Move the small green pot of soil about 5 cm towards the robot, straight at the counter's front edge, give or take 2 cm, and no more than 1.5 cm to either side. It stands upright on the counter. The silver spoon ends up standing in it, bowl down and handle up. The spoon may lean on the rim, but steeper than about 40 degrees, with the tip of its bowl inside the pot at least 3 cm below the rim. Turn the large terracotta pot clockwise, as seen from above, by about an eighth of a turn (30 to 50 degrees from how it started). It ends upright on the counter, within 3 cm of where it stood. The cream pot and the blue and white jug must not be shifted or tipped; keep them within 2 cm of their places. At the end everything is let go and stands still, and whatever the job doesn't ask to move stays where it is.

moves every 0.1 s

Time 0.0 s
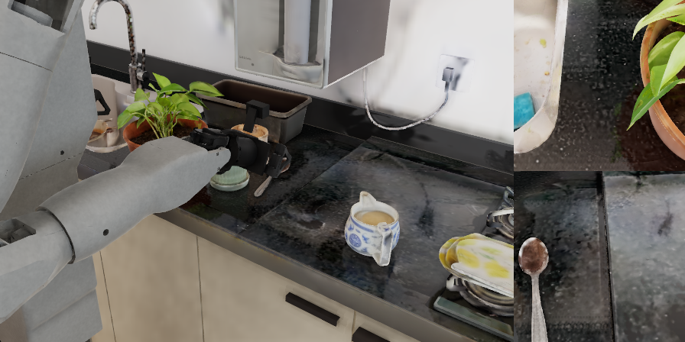C528 R509628507556540572578502438089e407613386 L399625565549563561580497439089e312606443

L504500496500502500460
L509502492501504500460
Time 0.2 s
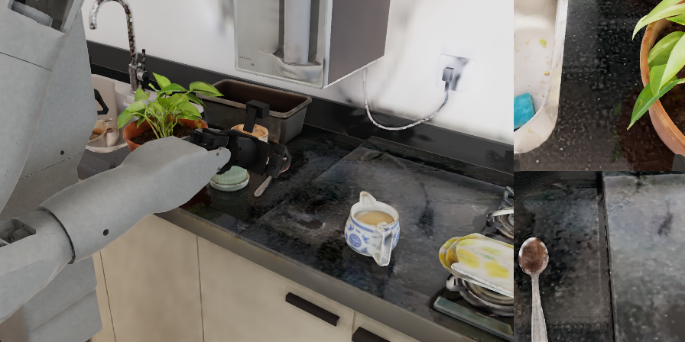C528 R509628507556540572578502438089e407613386 L400625564549563561579497439065e311606443

L517503484502508501473
L523504478503511501494
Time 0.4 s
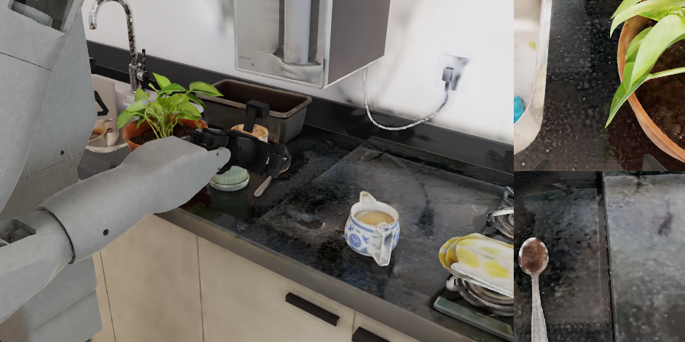C528 R509628507556540572578502438089e407613386 L404625560552562559575499434046e309605444

L531504472504515502500
L536505469504517502500
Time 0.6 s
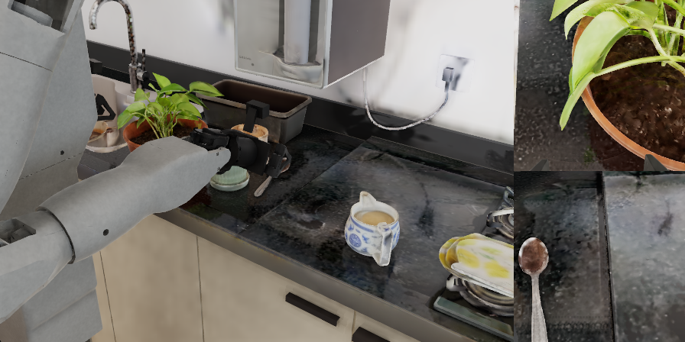C528 R509628507556540572578502438089e407613386 L411626554557561554568502427047e305605447

L540504470505518502500
L541504475506518502500e485508540
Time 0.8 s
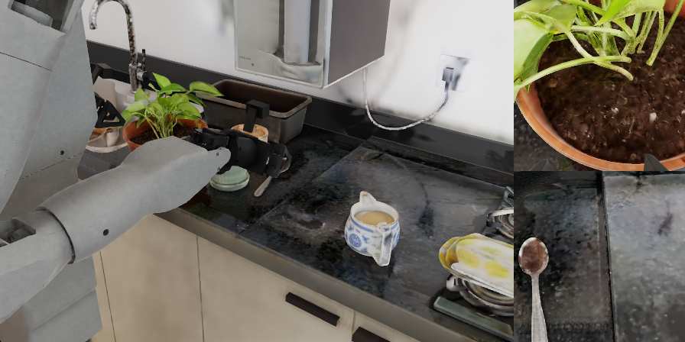C528 R509628507556540572578502438089e407613386 L419626547563560549558505419047e302605453

L543504478505518502500e492512546
L544504480505518502500
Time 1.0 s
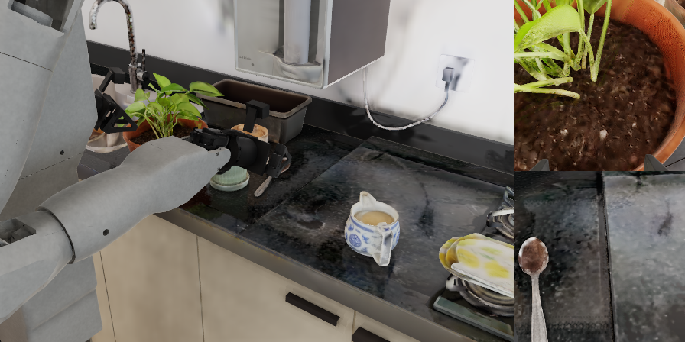C528 R509628507556540572578502438089e407613386 L428627542568560542547508412047e300608461

L546503485506517502500
L547503486506518502500
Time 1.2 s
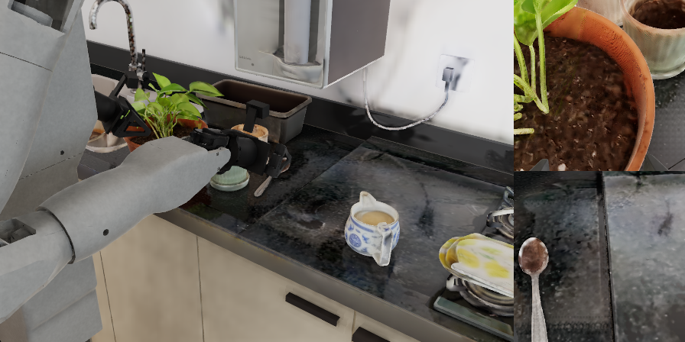C528 R509628507556540572578502438089e407613386 L438627538573559535536511407047e302611470

L542502491506515502500
L536502495505513501500
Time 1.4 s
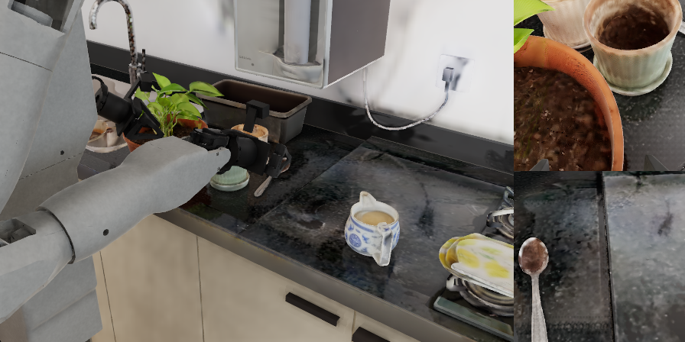C528 R509628507556540572578502438089e407613386 L446628535575559530526515405047e306614478

L526502497503509501500
L517502500503506501500
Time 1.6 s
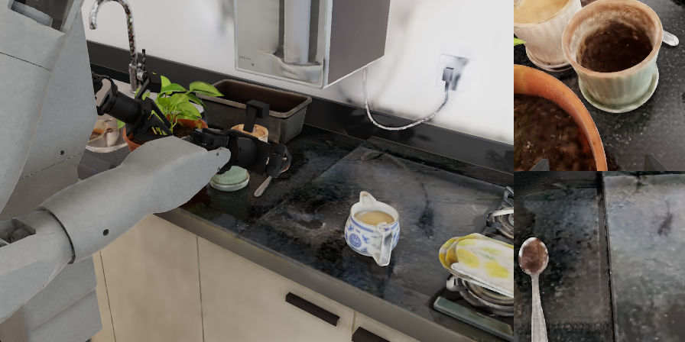C528 R509628507556540572578502438089e407613386 L451627535577558526520517404047e309615484

L508502501502503501500
L503503500e503501498
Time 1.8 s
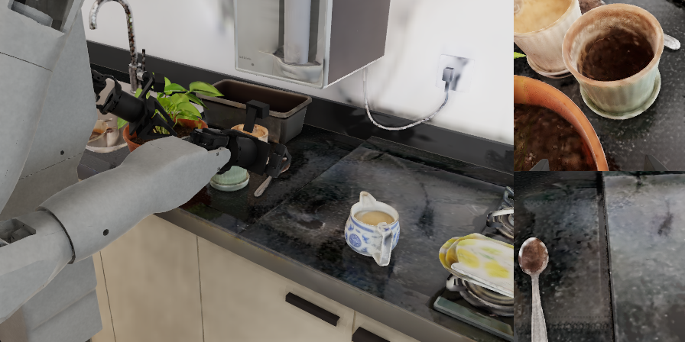C528 R509628507556540572578502438089e407613386 L452627535577559526519518403047e310616486

L500503500e501500495
L500503498
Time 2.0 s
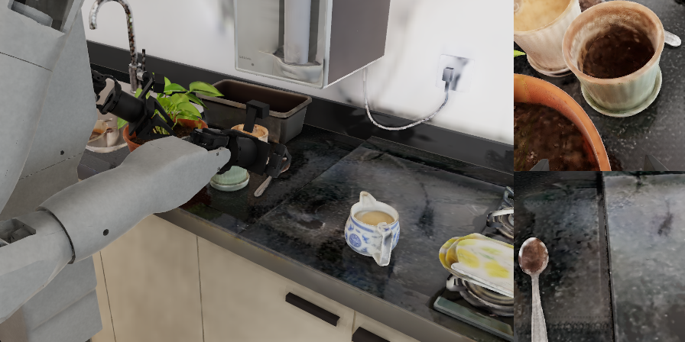C528 R509628507556540572578502438089e407613386 L452627535577559526518519403047e310616485

L500503498
L500503499
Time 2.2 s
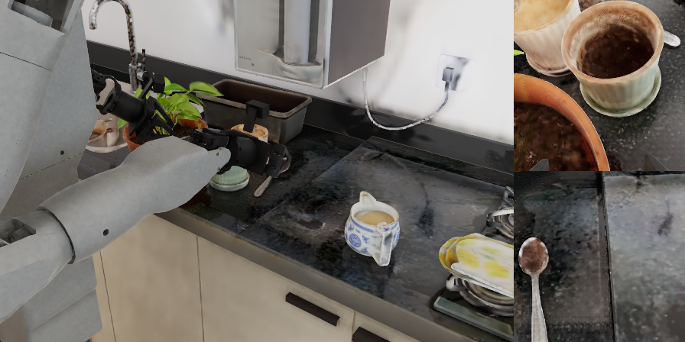C528 R509628507556540572578502438089e407613386 L452628535577559526518518403047e310616485

L500503499
L500502499
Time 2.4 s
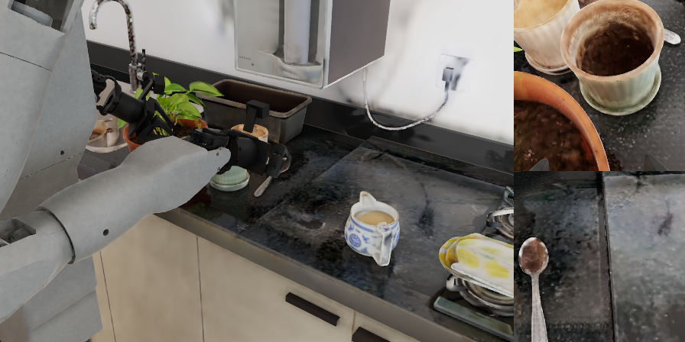C528 R509628507556540572578502438089e407613386 L452628535576559526518518403047e310616485

hold
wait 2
L500503500
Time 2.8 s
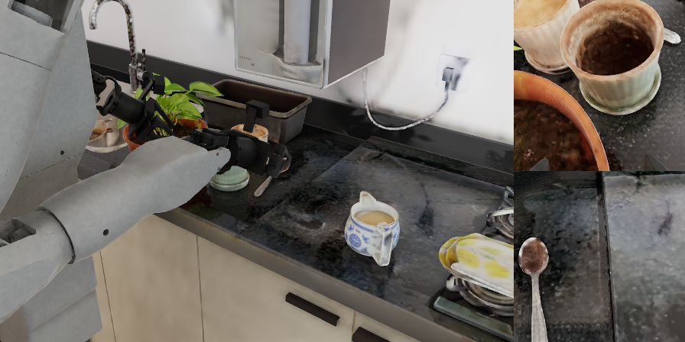C528 R509628507556540572578502438089e407613386 L452628535576559526518518403047e310616485

L500505500499500501500
L501511501499499503500
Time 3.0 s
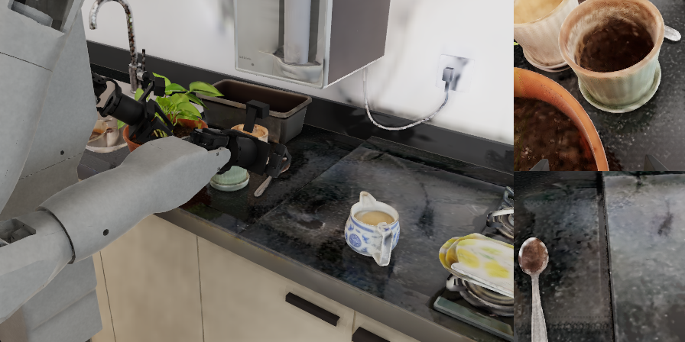C528 R509628507556540572578502438089e407613386 L451630535576560525518518403047e310616485

L502513502499499504500
L503518502499499505500
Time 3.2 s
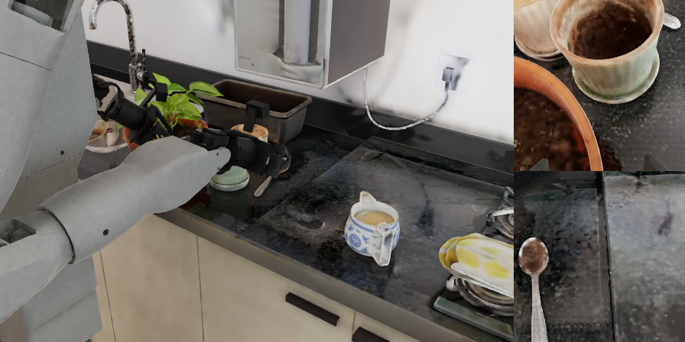C528 R509628507556540572578502438089e407613386 L451634535573563525518517403047e311616485

L503518504500499505500e512504496
L503518504499499505500e512504495
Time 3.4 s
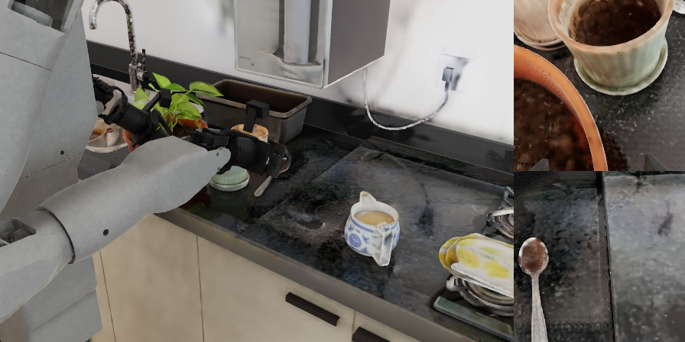C528 R509628507556540572578502438089e407613386 L452638536571566526518518403047e313617484

L504516501498499504500
L503511502499499503500
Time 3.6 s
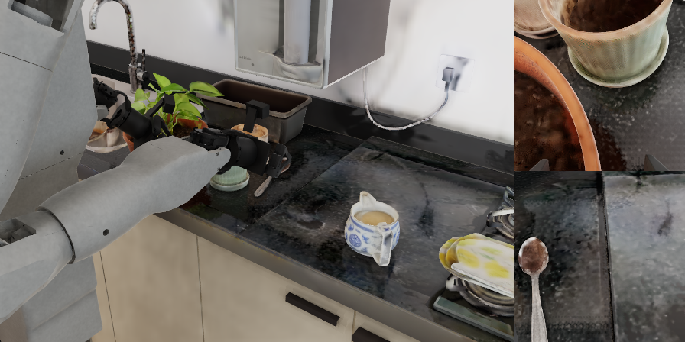C528 R509628507556540572578502438089e407613386 L452641536568568525519517403047e314617484

L502506503
L502501501
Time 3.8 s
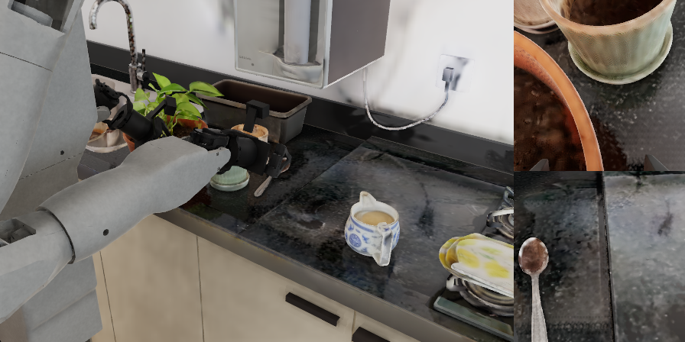C528 R509628507556540572578502438089e407613386 L452642536568569525519517403047e315618484

hold
hold
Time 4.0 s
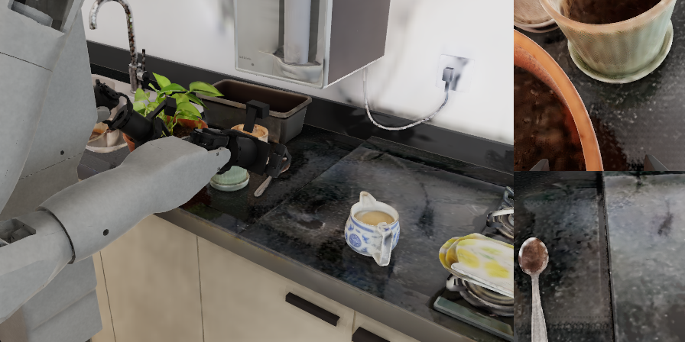C528 R509628507556540572578502438089e407613386 L452642537568569525519517403047e315618484

hold
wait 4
L500500500500500501460
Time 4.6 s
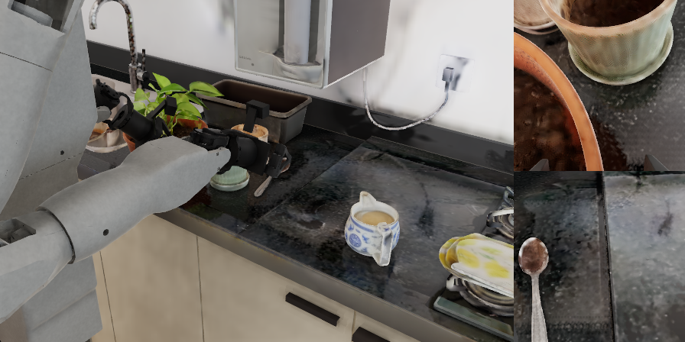C528 R509628507556540572578502438089e407613386 L452642537568569525519517403040e315618484

L500500500500500501460
L500500500500500500467
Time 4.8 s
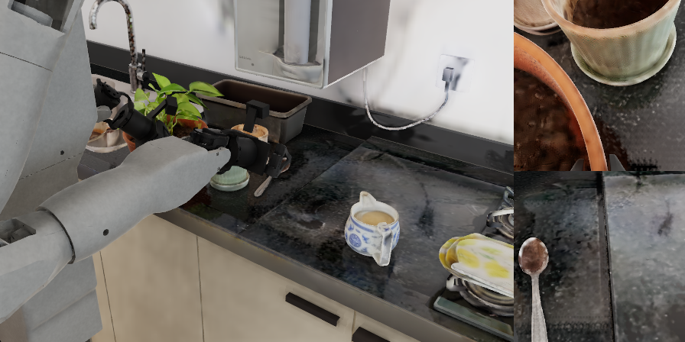C528 R509628507556540572578502438089e407613386 L452642537567569526519518403010e315618484

L500501499500500500488
L500501499500500500492
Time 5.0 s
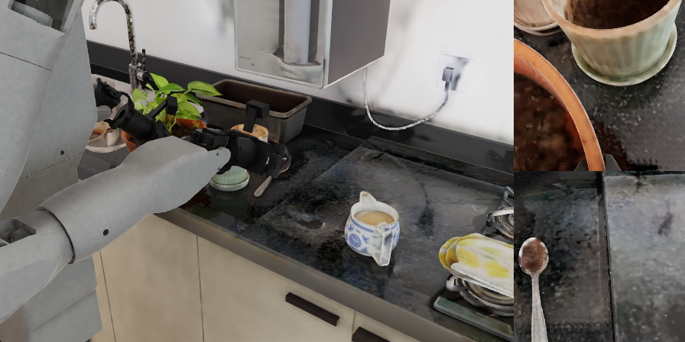C528 R509628507556540572578502438089e407613386 L452642537567569526519518403008e315618484

L500501499499500500492
L500501499499500500492
L498500499500502500492
L497500498500504500492
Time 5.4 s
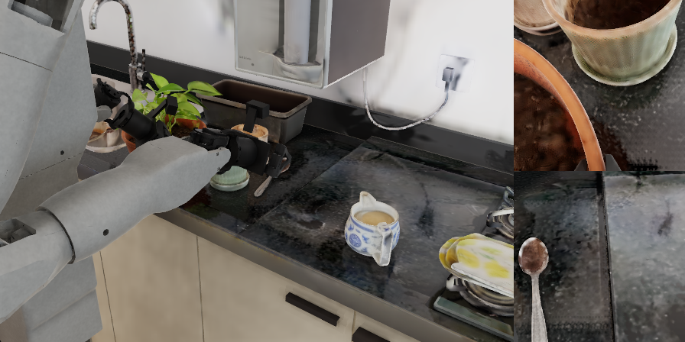C528 R509628507556540572578502438089e407613386 L452642537567569526518518403008e315618485

L493500497499508500492
L490501497499511500492
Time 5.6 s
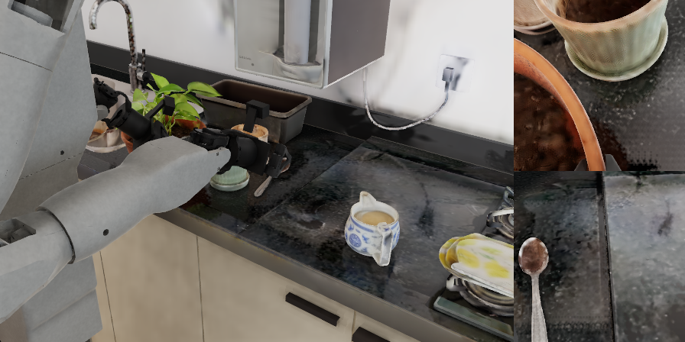C528 R509628507556540572578502438089e407613386 L451642536569569522513518402009e312617488

L487501497500515500492
L486501497500517500492
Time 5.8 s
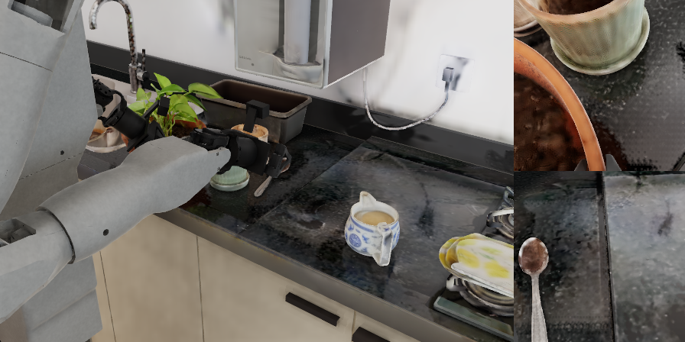C528 R509628507556540572578502438089e407613386 L449642535571569514503517402009e307615494

L484501500501518500492e477487534
L483501502501518501492e479486532
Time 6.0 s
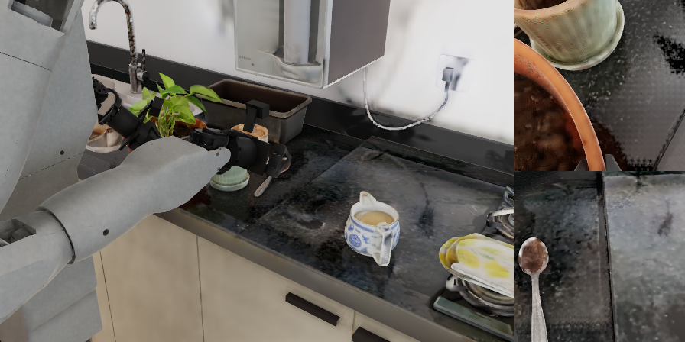C528 R509628507556540572578502438089e407613386 L446642534572569504489517402009e303612501

L483501504501517501492
L483501505501517501492
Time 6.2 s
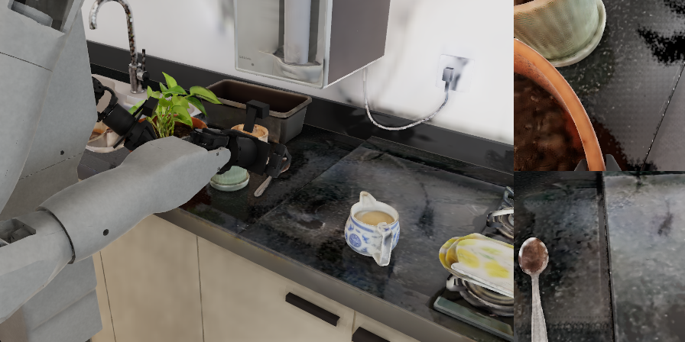C528 R509628507556540572578502438089e407613386 L443642534572569496478517404009e299609507

L483501506501517501492
L483501506501517501492
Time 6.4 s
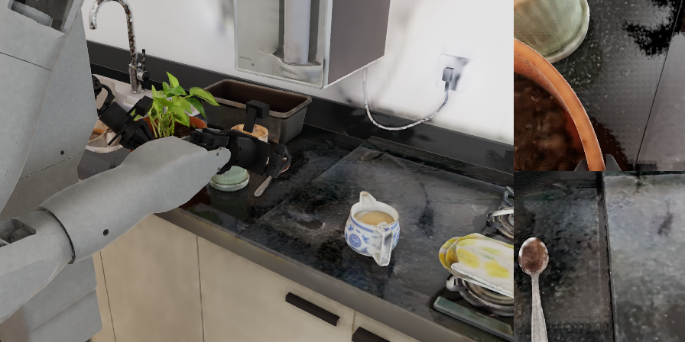C528 R509628507556540572578502438089e407613386 L440642535571569488467518407009e296606514

L485501505501515501492
L487501503500513501492
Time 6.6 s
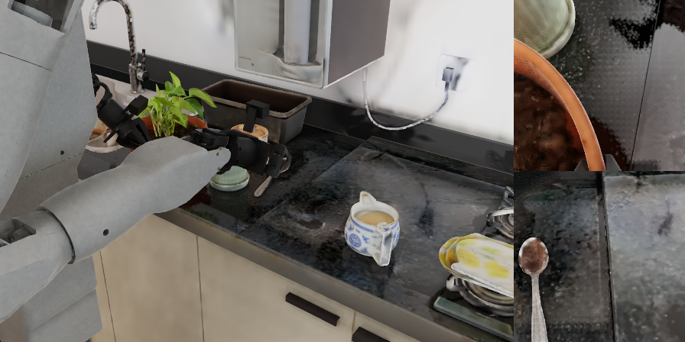C528 R509628507556540572578502438089e407613386 L437642536570569481458518411009e294603519

L490501502500510501492
L492501501500507501492
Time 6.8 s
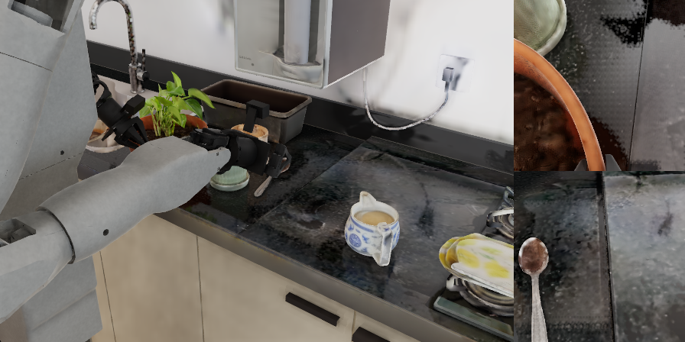C528 R509628507556540572578502438089e407613386 L436642537569569478453518414009e293602522

L495501499500504501492
L498501498
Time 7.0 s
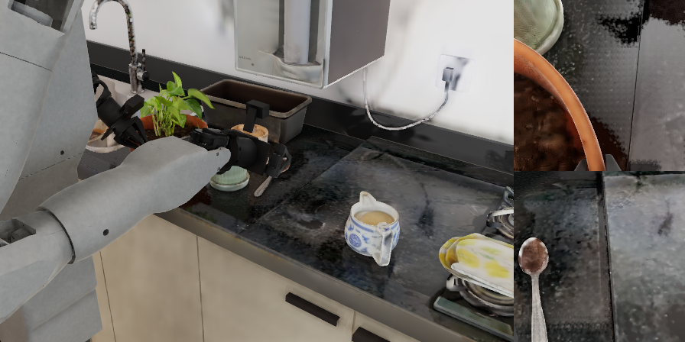C528 R509628507556540572578502438089e407613386 L436642537568569477452519414009e293601523

L498501497
L498501497
L498501497
L498501498
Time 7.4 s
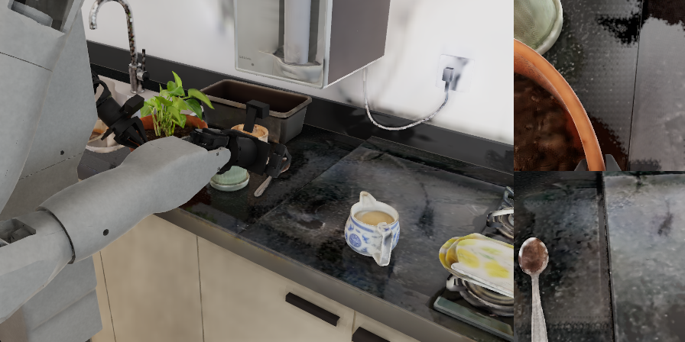C528 R509628507556540572578502438089e407613386 L436642537568569476452519415009e293601523

L498501498
L499501498
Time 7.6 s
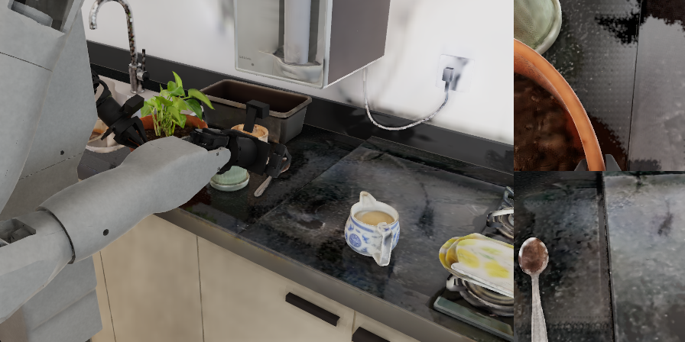C528 R509628507556540572578502438089e407613386 L436642537568569476451519415009e293601523

hold
hold
R500500500500500500460 L500501499500500500526
